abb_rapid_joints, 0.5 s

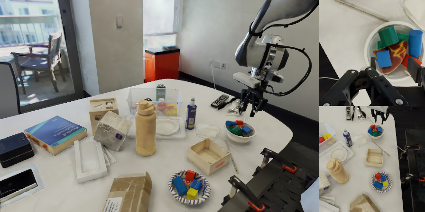R joints -29 29 -12 -126 25 149 50, 398 -340 168, 2 14 -99, 92 -39 -4, 53. Camera 44 529 639, 66 -59 -47, -65 -76 2
MoveAbsJ [-29.4,29.4,-11.7,-126.2,24.8,149.0,50.2], vmax, fine, tool0;
g_MoveTo 52.7;

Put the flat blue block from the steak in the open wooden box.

MoveAbsJ [-30.5,32.2,-9.1,-131.3,24.3,165.4,36.1], vmax, fine, tool0;
g_MoveTo 52.1;
